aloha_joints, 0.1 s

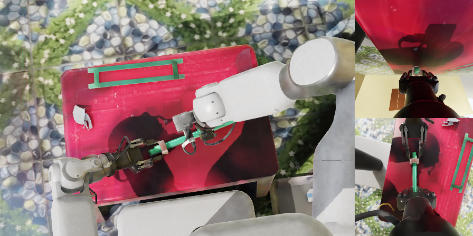R joints 34 78 -118 92 61 -25 -16, 383 -69 36, -1 5 -100, 97 25 0, 18. L joints 70 -81 -33 -84 -161 8 -74, 353 48 28, 22 -84 -50, 97 26 0, 40. Camera 120 35 1357, 23 -3 -97, -14 -99 0
[1.215, -1.412, -0.578, -1.466, -2.810, 0.135, -1.298, 0.46, 0.586, 1.362, -2.063, 1.614, 1.071, -0.444, -0.284, 0.20]

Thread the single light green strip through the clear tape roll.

[1.201, -1.447, -0.544, -1.470, -2.776, 0.112, -1.272, 0.34, 0.586, 1.362, -2.063, 1.614, 1.071, -0.444, -0.284, 0.05]
